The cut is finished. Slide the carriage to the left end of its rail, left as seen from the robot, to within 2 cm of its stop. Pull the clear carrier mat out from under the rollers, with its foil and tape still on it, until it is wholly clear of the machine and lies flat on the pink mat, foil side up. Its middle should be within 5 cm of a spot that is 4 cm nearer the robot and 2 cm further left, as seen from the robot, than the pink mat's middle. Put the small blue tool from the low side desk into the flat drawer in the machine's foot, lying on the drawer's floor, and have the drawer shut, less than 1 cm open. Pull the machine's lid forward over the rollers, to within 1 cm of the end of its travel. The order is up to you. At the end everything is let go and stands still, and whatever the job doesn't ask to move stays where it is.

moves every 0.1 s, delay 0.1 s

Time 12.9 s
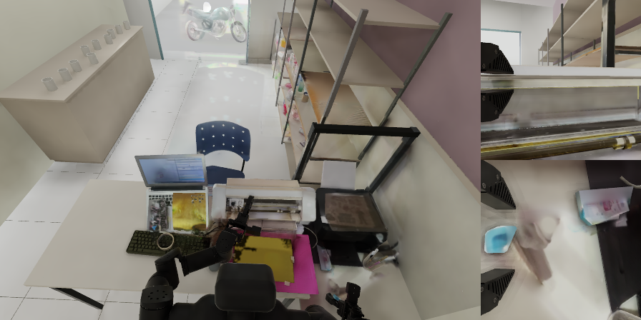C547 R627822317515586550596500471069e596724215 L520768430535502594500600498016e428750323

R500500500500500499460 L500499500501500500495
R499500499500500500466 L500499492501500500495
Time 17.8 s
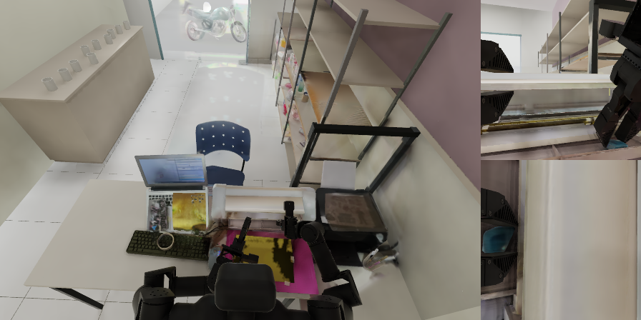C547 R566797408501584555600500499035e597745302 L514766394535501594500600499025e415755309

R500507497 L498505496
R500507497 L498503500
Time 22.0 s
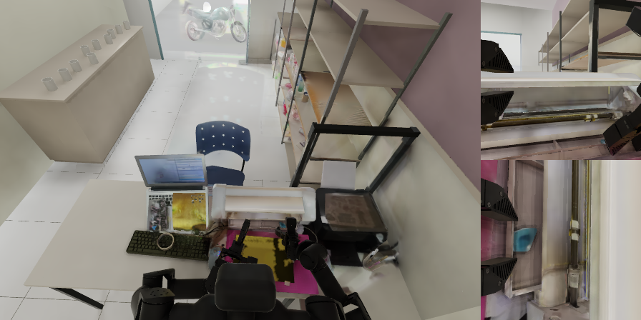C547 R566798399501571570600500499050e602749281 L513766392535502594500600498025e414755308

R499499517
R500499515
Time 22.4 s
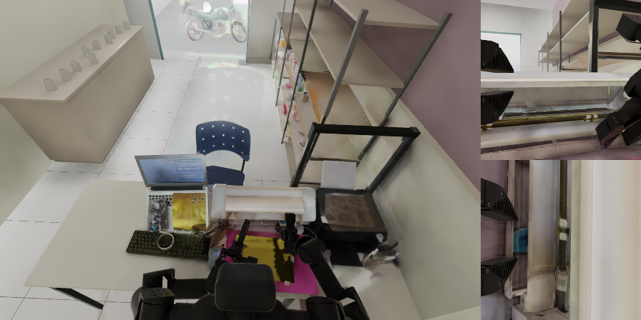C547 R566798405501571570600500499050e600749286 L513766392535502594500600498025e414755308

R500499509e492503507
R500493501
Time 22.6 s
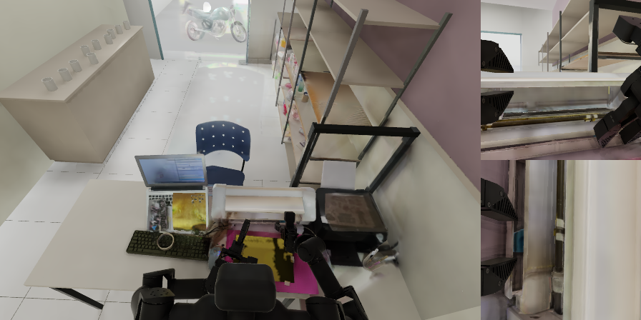C547 R566798406501571570600499499050e599750287 L513766392535502594500600498025e414755308

R502488494
R501479485
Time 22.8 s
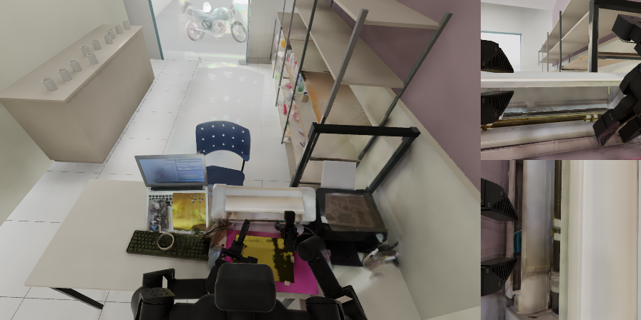C547 R566797406501571570600500499050e599750287 L513766392535502594500600498025e414755308

R502474478
R501477482
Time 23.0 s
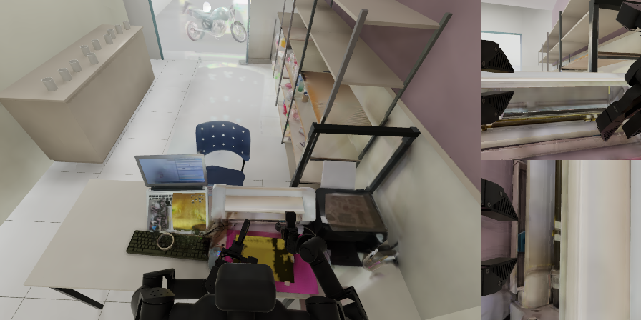C547 R565793402501572570600500499050e600750285 L513766392535502594500600498025e414755308

R502484487
R502492494
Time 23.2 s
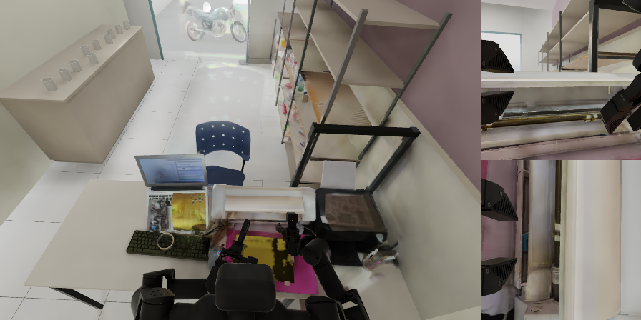C547 R565788399501571570600500499050e601749283 L513766392535502594500600498025e414755308

R502497499
hold
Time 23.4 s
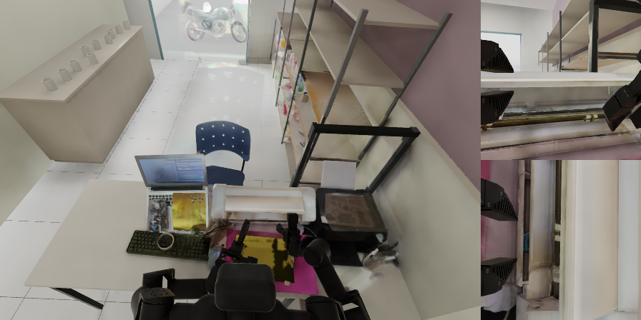C547 R566787398501571570600500499050e602749282 L513766392535502594500600498025e414755308

hold
hold
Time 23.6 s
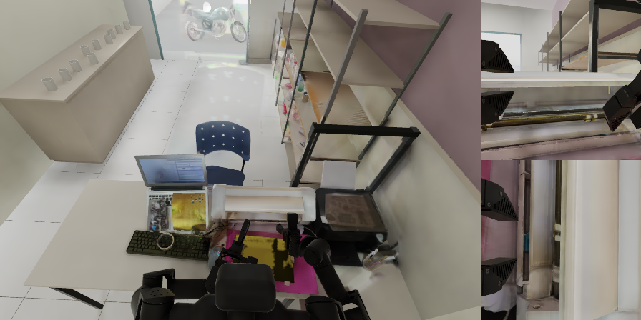C547 R566787398501571570600500499050e602749282 L513766392535502594500600498025e414755308

hold
hold
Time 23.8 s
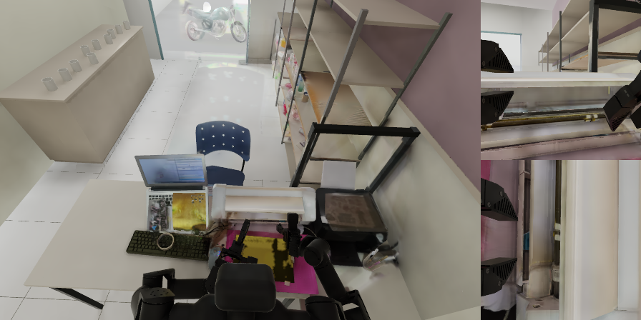C547 R566787398501571570600500499050e602749282 L513766392535502594500600498025e414755308

hold
hold
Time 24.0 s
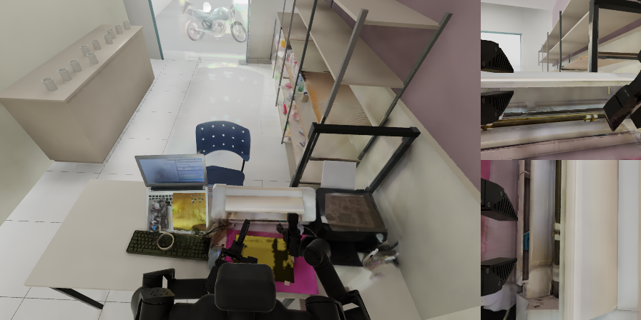C547 R566787398501571570600500499050e602749282 L513766392535502594500600498025e414755308

hold
hold
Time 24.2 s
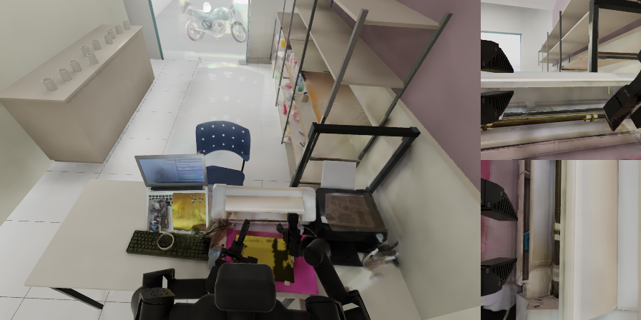C547 R566787398501571570600500499050e602749282 L513766392535502594500600498025e414755308

hold
hold
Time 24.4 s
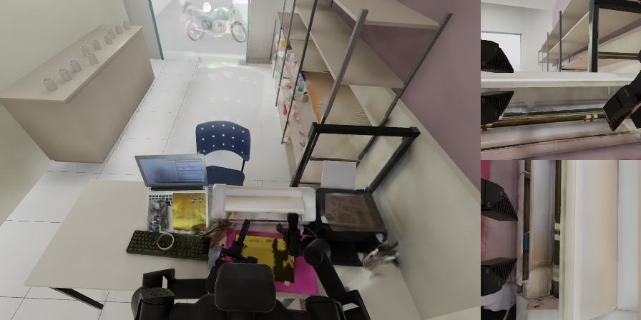C547 R566787398501571570600500499050e602749282 L513766392535502594500600498025e414755308

hold
hold
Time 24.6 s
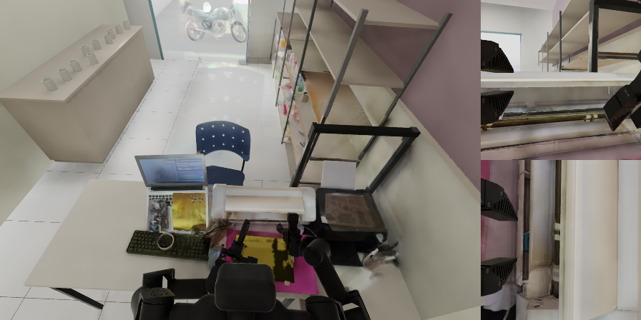C547 R566787398501571570600500499050e602749282 L513766392535502594500600498025e414755308

done
